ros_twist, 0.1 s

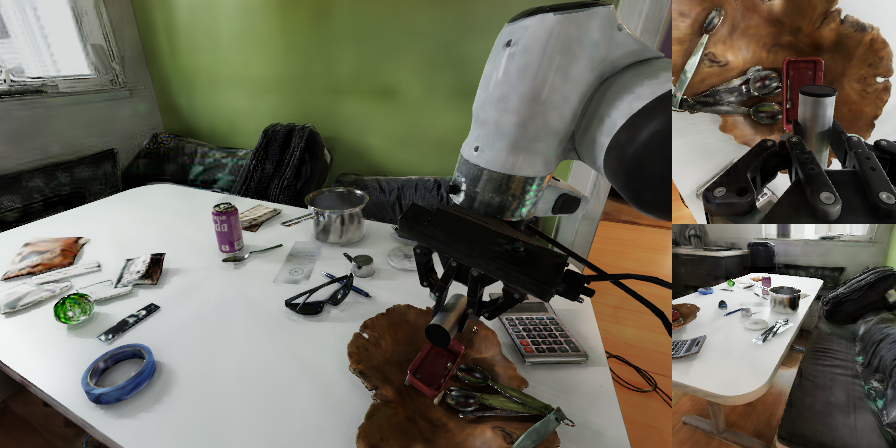R 419 234 126, 14 3 -99, 97 20 14, 31. Camera 240 562 433, 71 -56 -43, -63 -78 -3

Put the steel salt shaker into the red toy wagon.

twist: {linear: {x: -0.005, y: 0.027, z: -0.077}, angular: {x: 0.00, y: 0.00, z: 0.00}}
gripper: {position: 0.000}
